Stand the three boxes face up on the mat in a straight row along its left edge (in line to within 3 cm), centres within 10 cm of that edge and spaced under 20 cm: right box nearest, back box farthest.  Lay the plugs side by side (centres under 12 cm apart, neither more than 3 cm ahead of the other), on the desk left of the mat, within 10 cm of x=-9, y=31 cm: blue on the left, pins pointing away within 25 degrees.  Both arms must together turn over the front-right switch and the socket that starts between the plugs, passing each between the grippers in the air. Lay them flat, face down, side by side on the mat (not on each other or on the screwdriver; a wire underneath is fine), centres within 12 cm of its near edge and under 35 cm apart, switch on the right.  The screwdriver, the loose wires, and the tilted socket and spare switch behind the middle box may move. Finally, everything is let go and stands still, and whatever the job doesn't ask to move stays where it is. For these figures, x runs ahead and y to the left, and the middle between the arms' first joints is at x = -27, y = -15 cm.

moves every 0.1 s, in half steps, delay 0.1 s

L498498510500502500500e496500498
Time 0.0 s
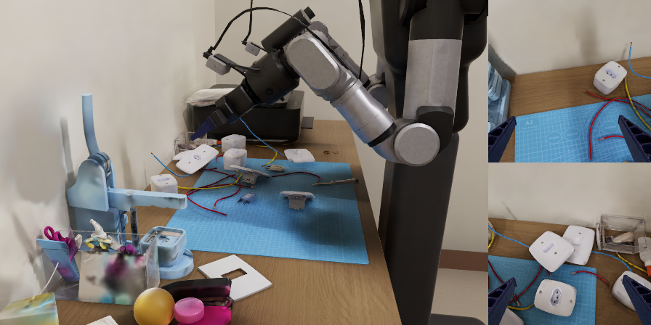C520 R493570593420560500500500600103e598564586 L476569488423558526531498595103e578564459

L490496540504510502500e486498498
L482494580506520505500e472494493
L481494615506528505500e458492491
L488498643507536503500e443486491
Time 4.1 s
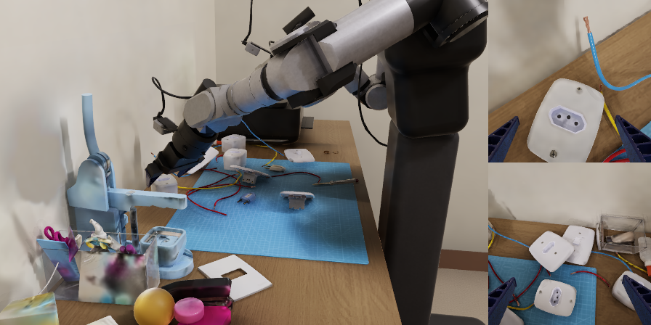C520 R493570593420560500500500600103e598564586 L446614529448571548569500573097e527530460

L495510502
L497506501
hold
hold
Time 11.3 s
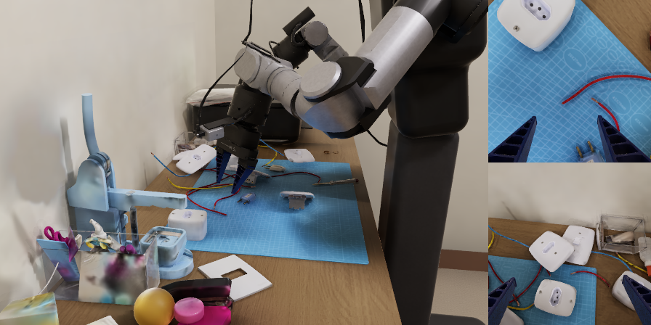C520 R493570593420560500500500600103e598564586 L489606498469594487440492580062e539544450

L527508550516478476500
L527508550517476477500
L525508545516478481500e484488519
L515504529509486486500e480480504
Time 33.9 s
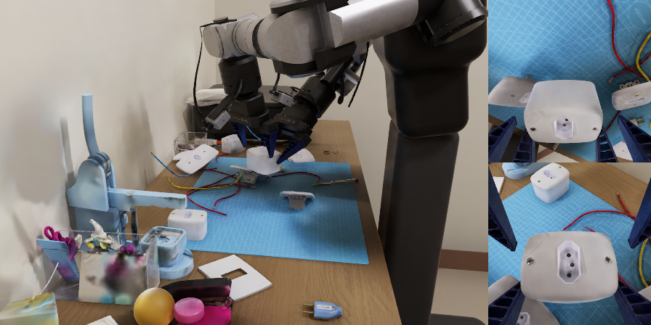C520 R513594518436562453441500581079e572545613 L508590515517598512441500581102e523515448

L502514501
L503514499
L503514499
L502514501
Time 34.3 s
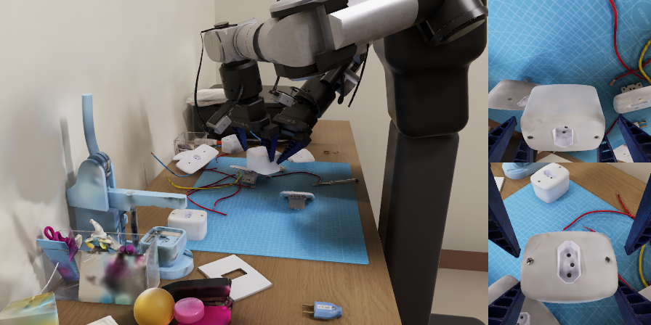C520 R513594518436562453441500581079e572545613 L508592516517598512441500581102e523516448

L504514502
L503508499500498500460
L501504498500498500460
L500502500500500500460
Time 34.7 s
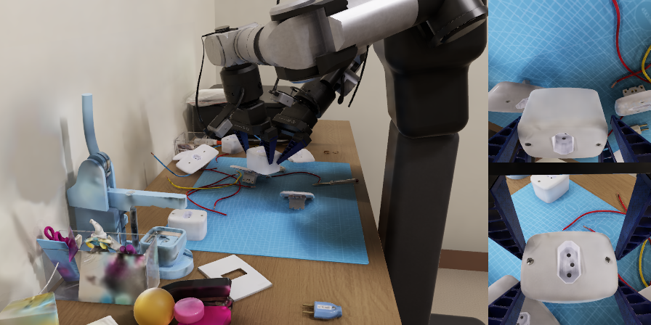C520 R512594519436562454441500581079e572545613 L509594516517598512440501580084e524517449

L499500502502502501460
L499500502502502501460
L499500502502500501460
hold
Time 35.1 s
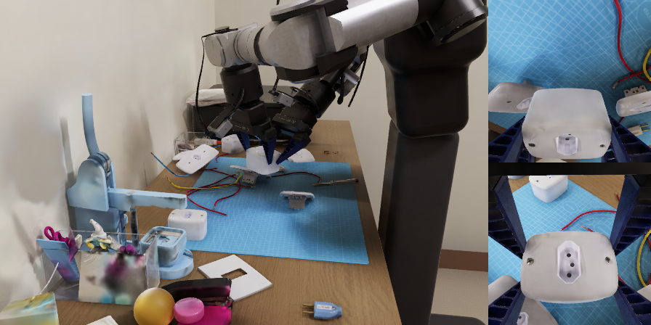C520 R512594519436562454441500581079e572545613 L509595516517598512440501580079e524517448

hold
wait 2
R501500498500500500524
R501500498500500500524
R500500500500500500519
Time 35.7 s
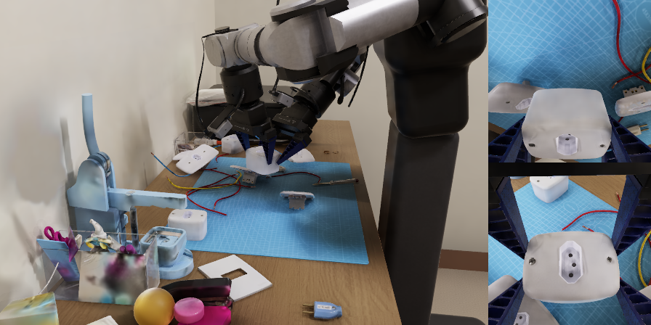C520 R513594518436561453441500581091e572545613 L509595516517598513440500580079e524517448

R496504509 L505500498
R496504509 L505500498
R497502505
R496502505
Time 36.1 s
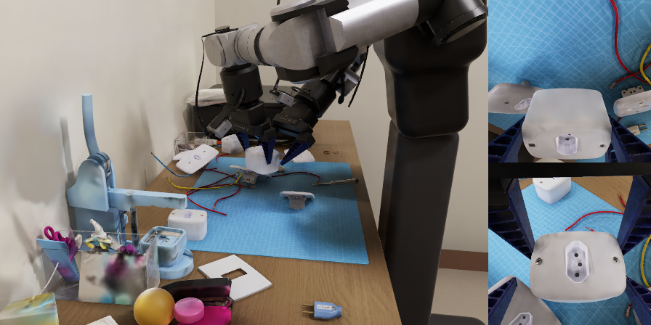C520 R513594518437561453441500581102e572545613 L509594516517598513440500580079e524517448

R510488516 L495482491500504500490
R527472528503500499500 L489462481500508500490
R523474546507498494500 L478474467499514502490
R509482562511496492500 L477498456499522502490
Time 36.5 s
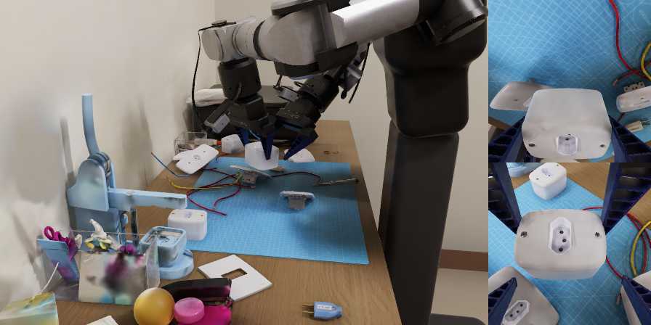C520 R517591524438564455440500580102e572541618 L507590512517598511447500585079e524515446

R495486562512496493500 L478510452500518500490
R488494558513496491485 L479516450498516499490
R479500563516496490485 L480522449498518499490
R472504569516496490492 L478524448498520499490
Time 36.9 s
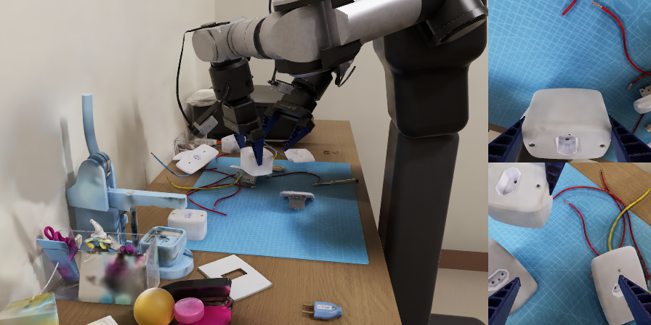C520 R515591538446574460438496578088e570530626 L503592503519598509462499593079e524514444

R481500540509498495500 L486516465498510499490
R480502542509498495500 L487516467498508499490
R483508556514496489500 L482520454500518500490
R470506572519498489500 L480524444498520499490
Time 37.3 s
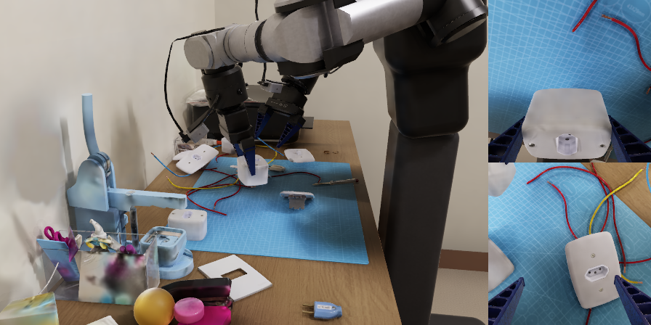C520 R512592549452581466435494576088e568522630 L501596496520598506475499597079e525515443

R481500540511498494500 L486516465497510501490
R480502542511498494500 L487516467497510501490
R484508557514496489500 L482520454498518499490
R473508571517498488500 L480526444498518499490
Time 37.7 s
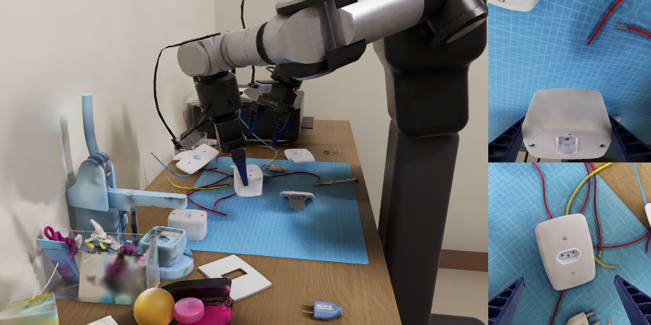C520 R509593557458586472433491574088e566516631 L499598489520598504486499599079e525515442

R485504542510498494500 L486516465498508499490
R483504545511498494500 L486516465497510501490
R483510559515496487500 L482520454499520502490
R475508572519498487500 L482524445498520499490
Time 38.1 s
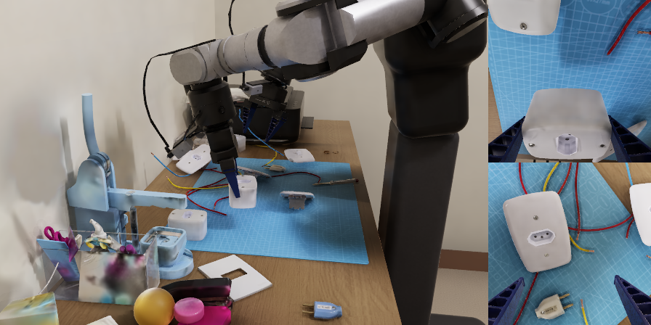C520 R505594568465591479430490571088e564511632 L496602482521598501500499600079e526516442

R484504543511500494500 L487516463498508499490
R486504540510498494500 L489524473498506499490
R484508557515496487500 L489536468498512499490
R475508572518498486500 L490544460497510501490
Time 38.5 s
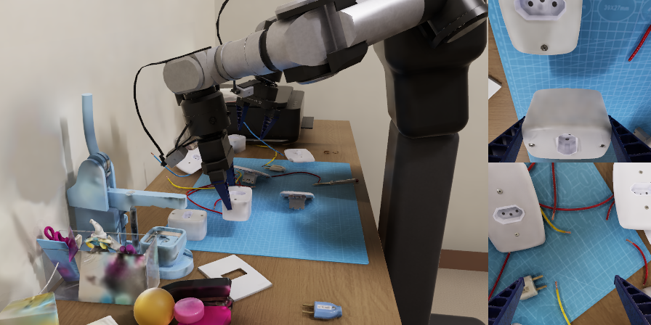C520 R502595579472595488428488568088e562508631 L493606475521598499511499599079e526517442

R485506542511498492500 L492528474
R487506542511500492500 L496526485
R485508555514496489500 L495534491498500499490
R478508571519498489500 L499540488
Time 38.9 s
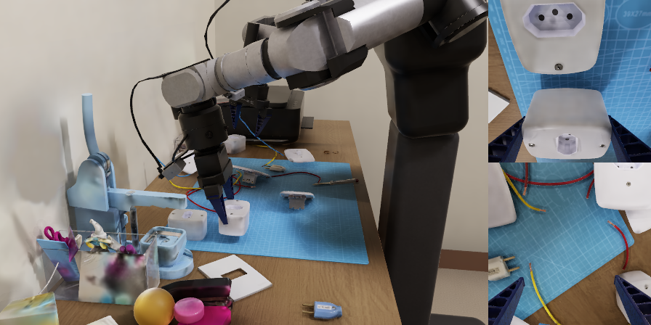C520 R498597590480598496425487565088e559508628 L492613472520598498515499599079e526520444

R488506541511498492500 L500524491
R488506541511498492500 L500508491
R484508557514496489500 L497502492
R478508569517498488500 L497502492
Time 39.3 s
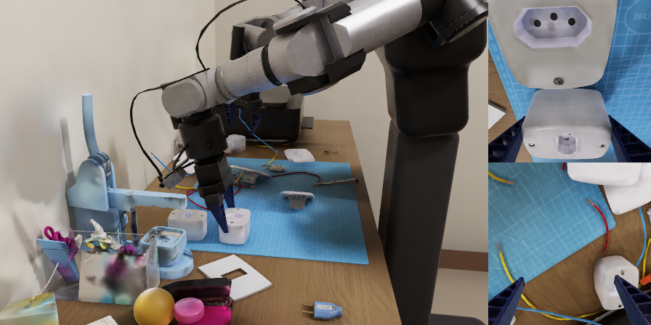C520 R495598601486599506423486562088e555508625 L492616472521598497515500599079e526522446

R487504542511500492500 L497502492
R489504537509500491500 L498502495
R488506545511496490500
R486506549512498493500
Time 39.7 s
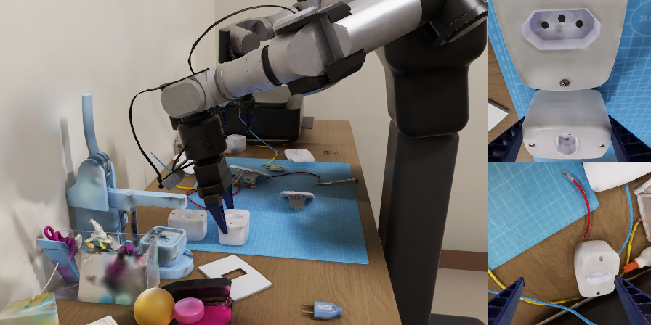C520 R491599613494599515420486559088e551509620 L492617471521598497515500599079e526522446

R488504539510500494500
R493502525506500496500
R495502520506500496500
R495504520504498495500
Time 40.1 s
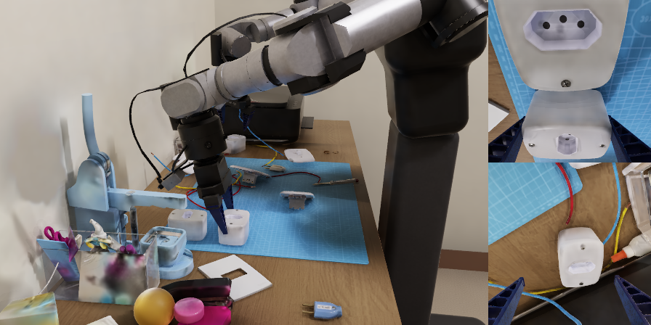C520 R490600618497598520420486558088e549510617 L492617471521598497515500599079e526522446

R496502518504498495500
R497502516
R498502510504500497500
R497500512
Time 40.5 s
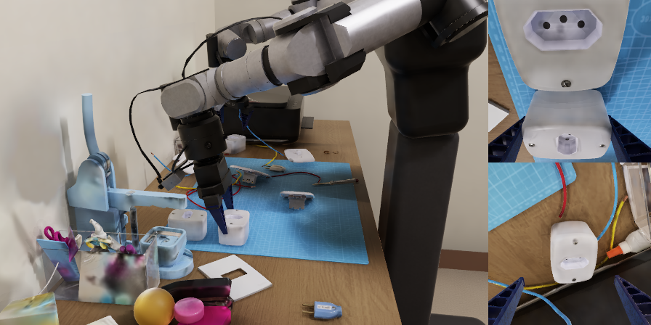C520 R489601622499597522419487557088e547510614 L492617471521598497515500599079e526522446

R495500511503498499500
R496502514504498497500
R497502507
hold
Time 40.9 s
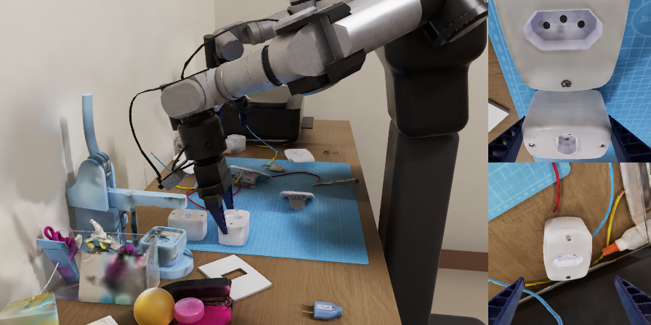C520 R488601624501597524418487556088e546511612 L492617471521598497515500599079e526522446

hold
hold
hold
L500500500500500500525
L500500500500500500525
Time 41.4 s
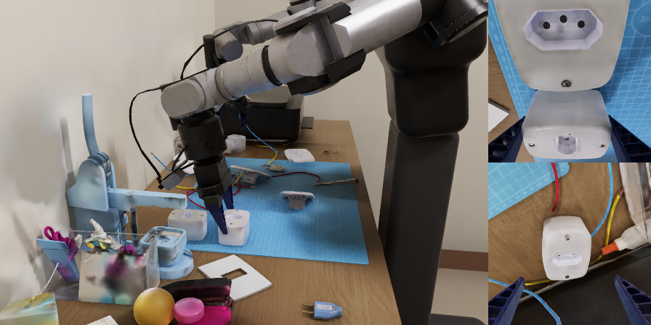C520 R488601624501597524418487556088e546511612 L492617471521598497515500599081e526522446

L500500500500500500520
hold
hold
hold
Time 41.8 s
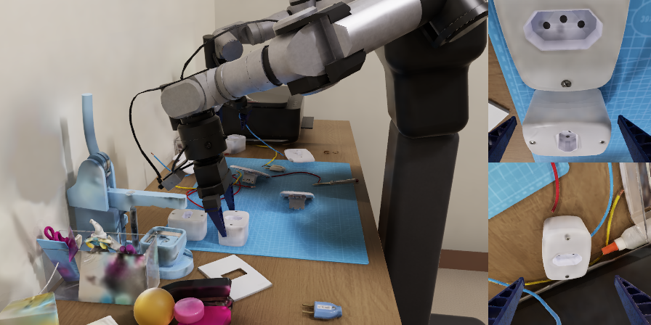C520 R488601624501597524418487556088e546512611 L492617471521598497515500599102e526521445

hold
R503518504 L497484501
R505536504 L496466500
R507546508 L492454507
R505540509500502500500 L494458513
R505532509 L495464511
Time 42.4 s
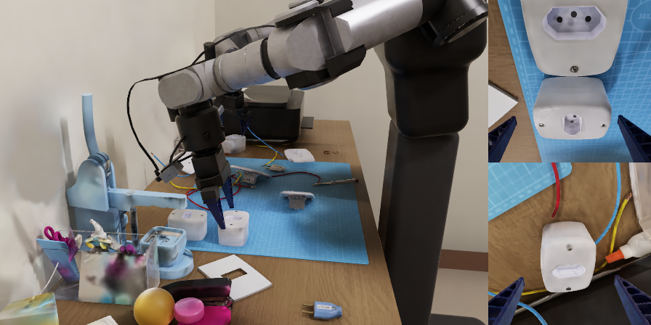C520 R488607625501597524418487555088e546514610 L491611469521598496514501599102e526519444

R504526506 L496470509
R503516504 L498480508
R503514504 L498484508
R502514505 L498484508
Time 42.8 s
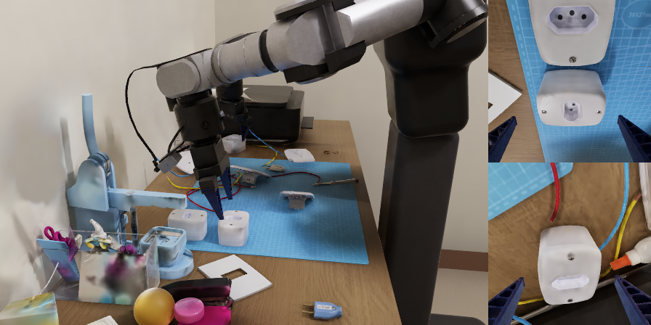C520 R488611626501597525418486556088e545517608 L490606470521598496514501599102e525517443

R503514504 L498482510
R503512504 L498482508
R502512501 L498484508
R501512503 L497484507
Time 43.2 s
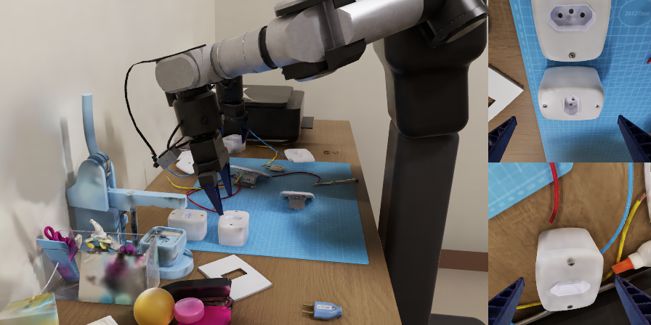C520 R489614627501597525418486556088e545518606 L490604470521598496514501599102e525515442

R501510503 L498486508
R502506501 L498490508
L501494507
L501494507
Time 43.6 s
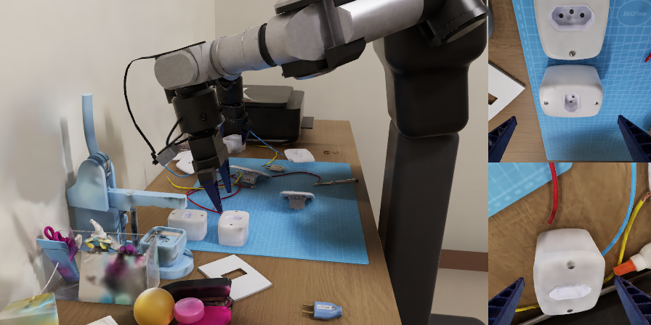C520 R489615627501597525418486556088e545519605 L490603470521598496514501599102e525515442

L501494507
L501496507
L500496504
hold
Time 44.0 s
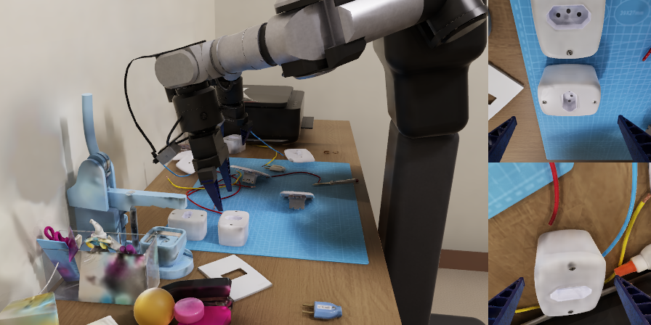C520 R489615627501597525418486556088e545519605 L490602470521598496514500599102e525515442

hold
hold
hold
R500500500500500500460
R500500500500500500460
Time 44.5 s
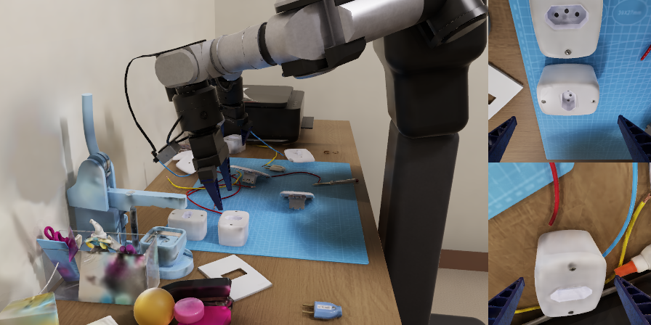C520 R489615627501597525418486556080e545519605 L490602471521598497515500599102e525514442

R500500500500500500460
R500500500500500500460
R500500500500500500460
R500500500500500500460
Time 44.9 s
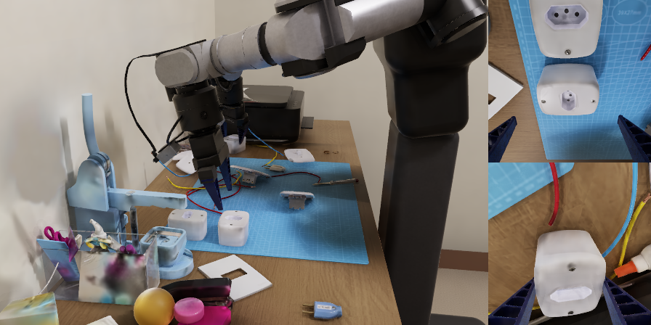C520 R489615627501597525418486556062e545519606 L490602471521598497515500599102e525514442

R501478487 L501498507502504505485
R502458472500502500490 L505496513504508511485
R497448454498508499490 L509498513503512512492
R499450442496514500490 L511498514503512512500
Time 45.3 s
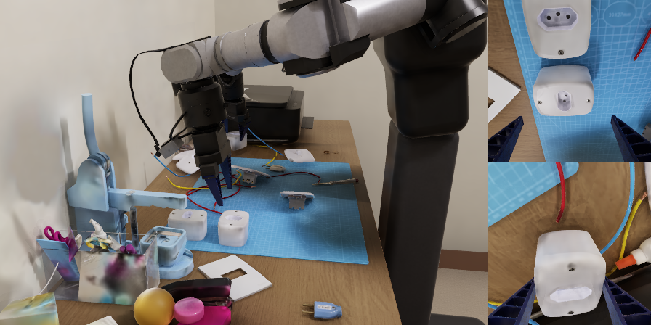C520 R490610624502597525420487559062e545517608 L490601473515599498518500598089e526513439

R498454444496516500490 L510496516504510511500
R500462443496522500490 L511494519505512513500
R500468434493530501490 L511494523504516520500
R501480452493518501490 L512496517503512512500
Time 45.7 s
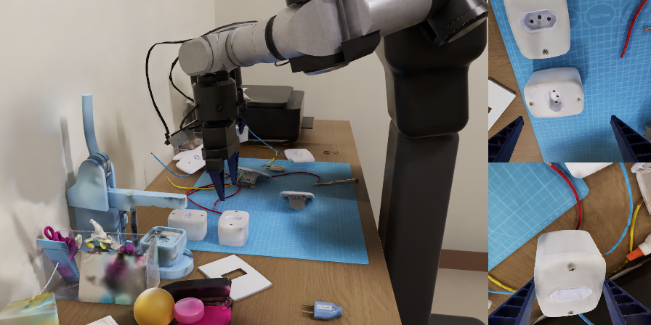C520 R490602612506598521431489572062e543513606 L491599476504600499526499597089e529511433

R499480455496520500490 L516496518506514511500
R504476444494532499490 L510494520505516518500
R497482454495520502490 L512498517503510512500
R501482461496520500490 L512498517505510513500
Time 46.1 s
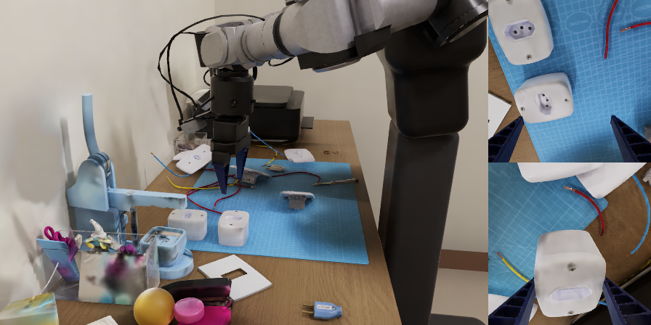C520 R490598600508599515446492584062e541512602 L493597481492600503536500593089e532510428

R505476443494530499490 L513496519505516518500
R499480455493520501490 L515498516504512511500
R500484458496520500490 L515498516503512512500
R505480443494532499490 L511494519504514520500
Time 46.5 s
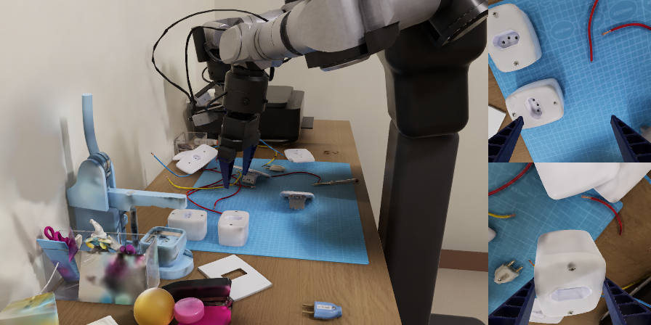C520 R491595592511599510461495592062e540511600 L494596484483598507543501590089e533509425

R500484453494518499490 L515500516504512511500
R499486460496518500490 L516500514502512510500
R504486440493532501490e494488490 L513494519505514518500
R501488456493518501490e495486496 L515498516504510511500
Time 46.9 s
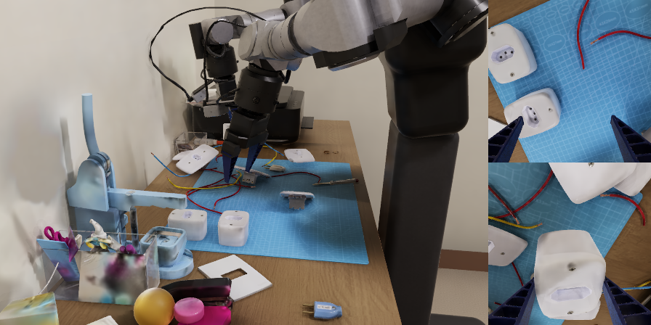C520 R492592581512599503481500598062e539511597 L496594488471595512550504586089e535509423

R499490464497518501490 L516500514504512511500
R502492444494532499490 L512496521505516518500
R503490424491532500490 L522496524504518520500
R503490428491534500490 L519494525506518520500
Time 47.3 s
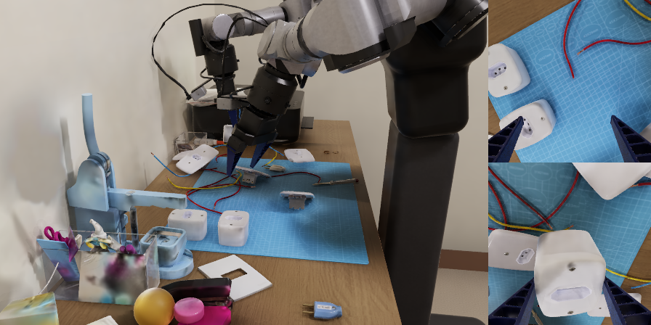C520 R493590570512599496501504600062e538510596 L497592492461590518558509581089e538509420

R504494427491534500490 L521494525507518519500
R505498427491534500490 L521494525506518520500
R505500427491534500490 L521496525506518520500
R506500430491534500490 L524496524505518518500
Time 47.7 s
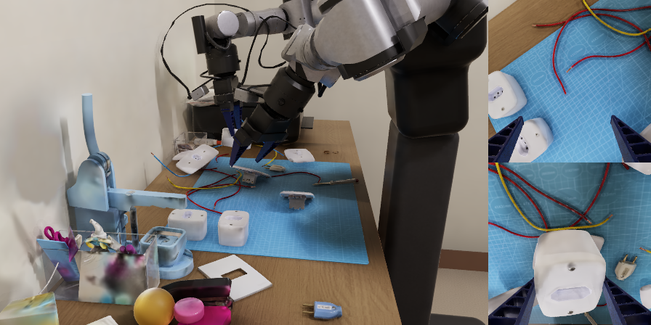C520 R493589554509599486532510594062e538512594 L500589499448580530567517572089e542512418

R507502428491532500490 L521496525505516518500
R507504428491532500490 L520494527507516519500
R505506427491534500490 L524496529507518519500
R505504434491532500490 L522498524505516518500
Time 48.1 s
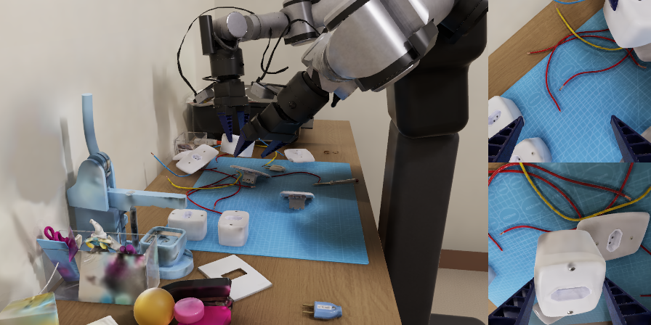C520 R494590539504598478557516581062e539514594 L503587504440569540572525564089e545516416

R504502458496518500490 L517502515502510510500
R505502467497512501490 L515502511502508505500
R503504466496516500490 L509498513503508508500
R505504467496514500490 L511500510503508508500
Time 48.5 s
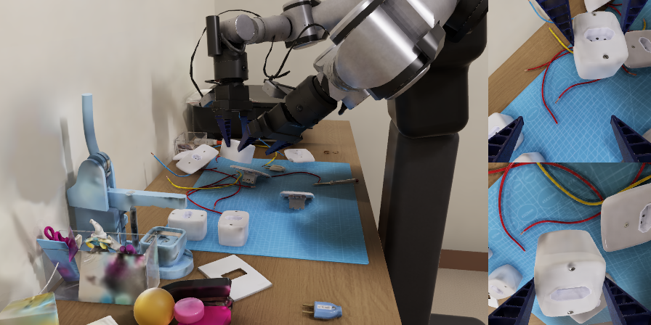C520 R494591530500597474568518571062e539516593 L504586507437563545574530560089e547518415

R503504475497512501490 L511502510502506505500
R503502479497508501490 L509504504501504503500
R503504484498506499490 L508502506501504503500
R501502487500506500490 L507502503501504503500
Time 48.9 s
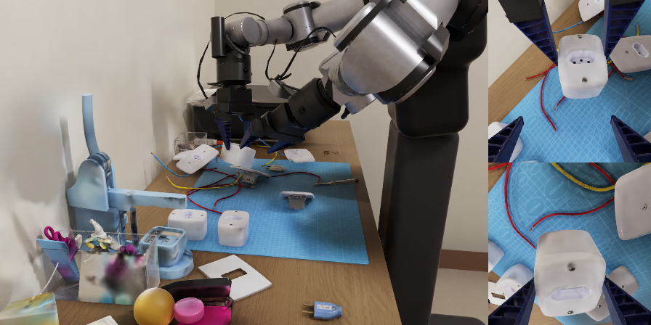C520 R495591526498596473573520566062e540518592 L505585509437561548575532558089e549520415

R501502487500506500490 L506502505
R503502488498504499490 L505504503499502502500
R503502488497504501490 L505502504500504504500
R501502487499504502490 L507504503
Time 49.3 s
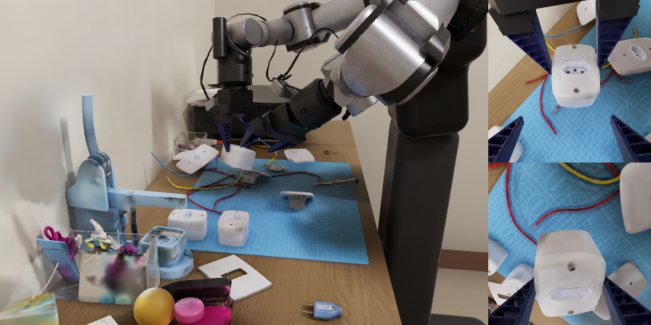C520 R495592524497596472576520562062e540518591 L506584510436558550575533557089e549520415

R502500492500504500490 L506506501
R503500495 L503504499
L503504499
L503504499
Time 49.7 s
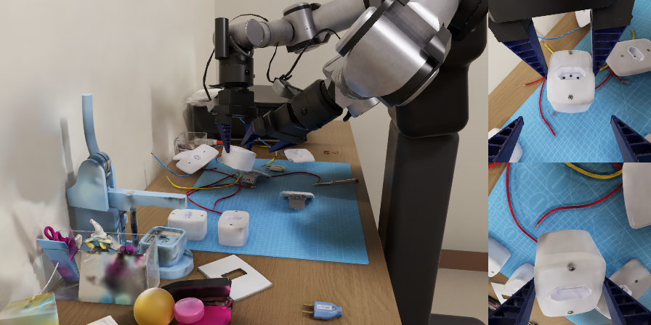C520 R495592522496596472578520560062e540519591 L506585511436558551575534556089e549521415

L503504499
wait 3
L489512510
L475522519
L466526517
L470522512
